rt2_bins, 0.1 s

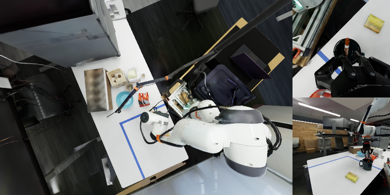R 174 249 131, -40 -16 -90, -37 93 0, 33. Camera 377 223 1081, 3 -2 -100, -70 -71 0

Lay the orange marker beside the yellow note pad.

0 126 126 124 128 128 131 159
